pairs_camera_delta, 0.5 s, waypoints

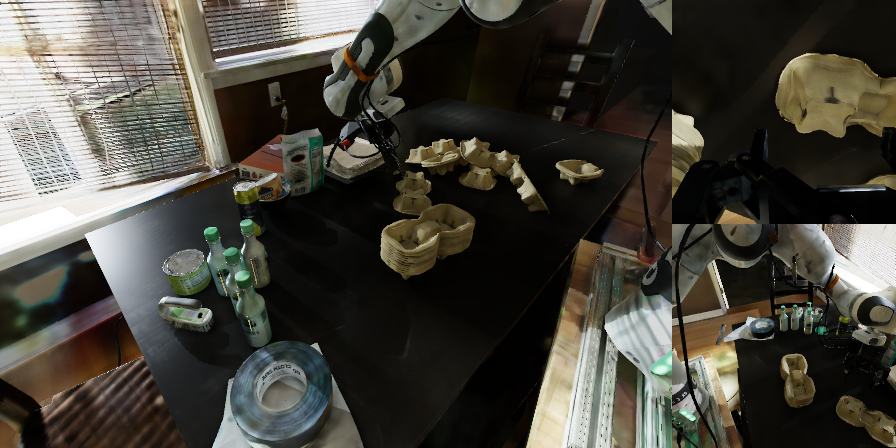R 174 -139 917, 46 78 44, 8 -52 85, 83. Camera 540, -4 -81 -58

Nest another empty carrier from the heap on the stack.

position x=-1 y=-14 z=+12 rotation rx=+4.3 ry=+8.7 rz=+1.4 grip=-1
